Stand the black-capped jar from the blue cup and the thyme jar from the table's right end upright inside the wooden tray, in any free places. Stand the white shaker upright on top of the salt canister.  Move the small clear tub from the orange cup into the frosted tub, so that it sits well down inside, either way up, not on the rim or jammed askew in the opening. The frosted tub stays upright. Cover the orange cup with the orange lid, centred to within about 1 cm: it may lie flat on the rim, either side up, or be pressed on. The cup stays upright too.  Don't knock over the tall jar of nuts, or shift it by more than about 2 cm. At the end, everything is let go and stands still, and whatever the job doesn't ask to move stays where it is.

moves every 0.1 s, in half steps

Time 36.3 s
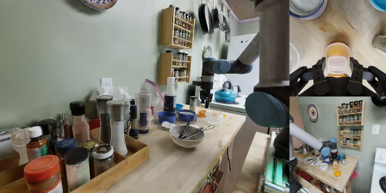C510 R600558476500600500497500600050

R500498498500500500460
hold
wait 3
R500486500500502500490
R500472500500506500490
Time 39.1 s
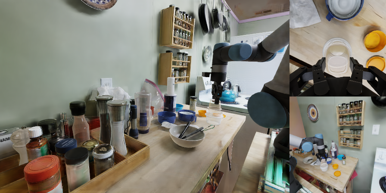C510 R599545442500600500524500597050

R499564496
R500548500
R500536500
R500524502
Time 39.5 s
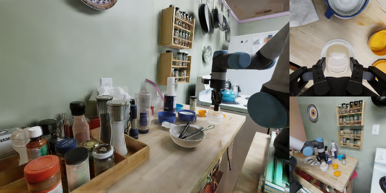C510 R599553442500600500524500597050

R500524502
R500514502
R500506500
hold
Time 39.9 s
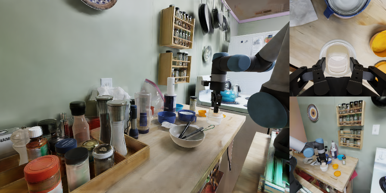C510 R599555442500600500524500597050

hold
R500500502500500500514
R500500502500500500512
R500500502500500500512
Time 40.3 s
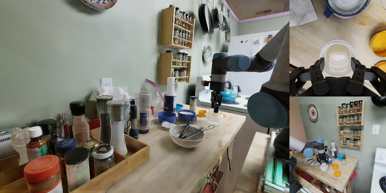C510 R599555442500600500524500597059

R500500502500500500505
hold
hold
R500484500500504500523
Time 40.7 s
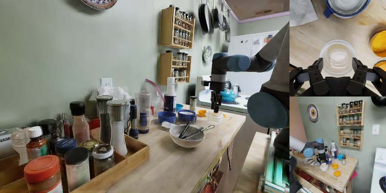C510 R599555442500600500524500597063

R500470500500506500523
R511458514502510500521
R520456527502512500508
R541472553500518500500
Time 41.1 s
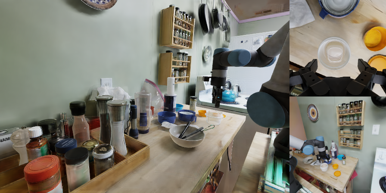C510 R602548445500600500530500595085

R555488571500520500500
R577504597500526500500
R585506609500528500500
R585528607500530500500
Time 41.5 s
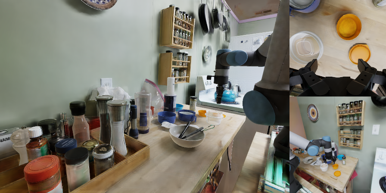C510 R615549463500600500545500589085

R576548595500528500500
R555568569500524500500
R538576549500522502500
R520564527500516500500
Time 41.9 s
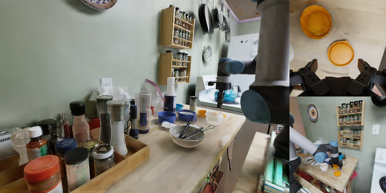C510 R625561475500600500558500582085

R513548516500512500500
R505522505
R502510502
hold
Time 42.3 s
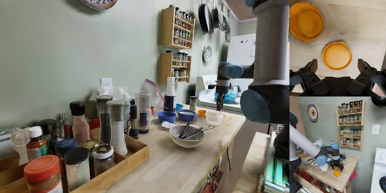C510 R626565476500600500561500579085

hold
R500516498
R500530498
R500540498
R500540498
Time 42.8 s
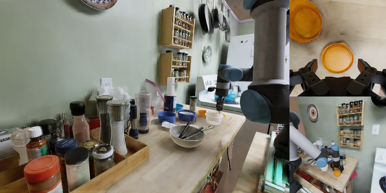C510 R626570476500600500561500579085

R500534498
R500528498
R500516498
R500508498
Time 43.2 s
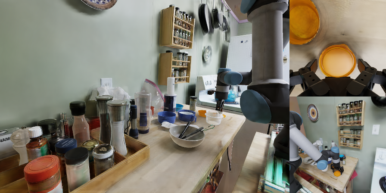C510 R626574476500600500561500579085

hold
hold
R500500498500500500492
R500500498500500500492
R500500500500500500494
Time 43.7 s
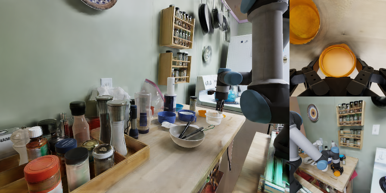C510 R626574476500600500561500579077

hold
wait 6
R500484500
R500468500500504500500
R494438501500508500500
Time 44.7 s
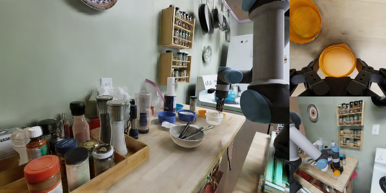C510 R626571476500600500562500578077

R486422501500512500500
R460430502500512500500
R437452500502512500500
R435478501502508500500
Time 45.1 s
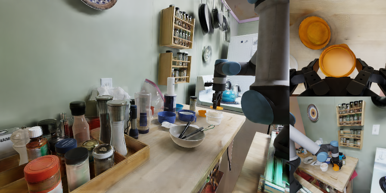C510 R618560476500600500568500574077

R449490502502506500500
R474498503
R488498500
hold
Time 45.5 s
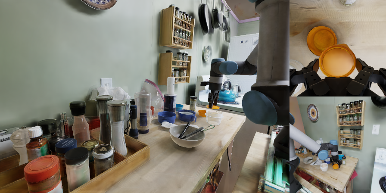C510 R613560476500600500569500572077

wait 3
R486500501
R471500500
R445504501
R431508500
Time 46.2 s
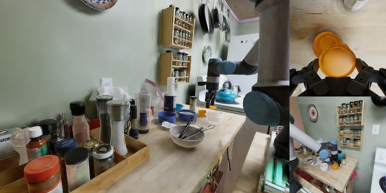C510 R607560476500600500569500572077

R439524500
R457536500
R482538502
R492530500
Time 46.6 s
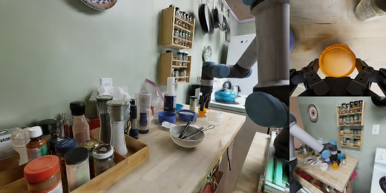C510 R600565476500600500569500572077

R500518500
R500510500
hold
hold
R500502500500500500508
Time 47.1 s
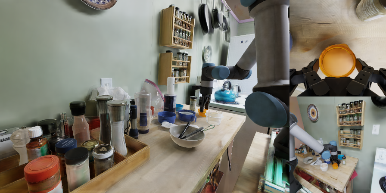C510 R600567476500600500569500572078

R500502498500500500508
R500502498498500500506
hold
hold
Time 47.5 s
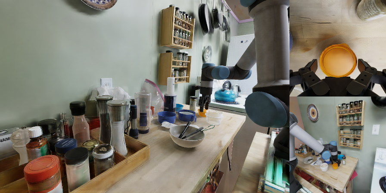C510 R600567476500600500569500572085

hold
hold
R500486500502500502500
R500472500
R499440504505500505500
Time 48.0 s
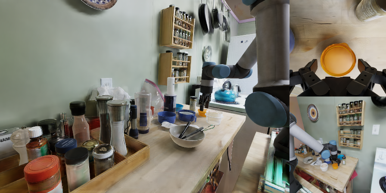C510 R600564476499600501569500572085

R498420509505500507500
R491396535508500509500
R485388556510500508500
R475406589510500510500
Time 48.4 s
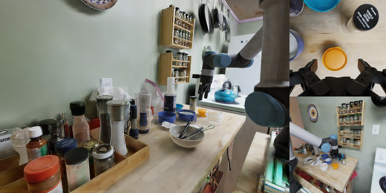C510 R597546483494600505569500572085

R470430604510500510500
R470466606508500509500
R474484595508500509500
R481498567505500505500
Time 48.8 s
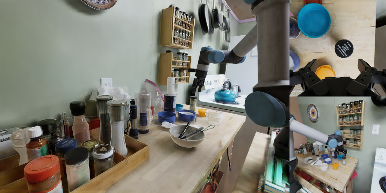C510 R592540501488599511569500572085

R485498548505500505500
R492498522
R496500511
hold
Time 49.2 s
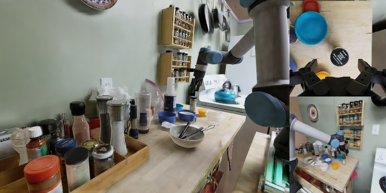C510 R591540505487598512569500572085

hold
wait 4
R499514506500500500489
R498530511500500500489
R498554511500500500491
